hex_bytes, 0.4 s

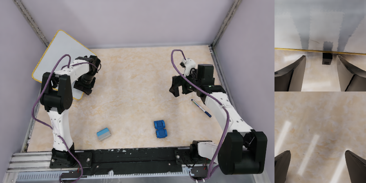R 201 728 446, -43 62 66, 89 15 44, 95. L -317 850 509, -50 87 4, 12 2 99, 52. Camera 874, -2 87 50, 100 2 0

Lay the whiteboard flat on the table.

8008008008008008000008A17AD58E6E97867A5898
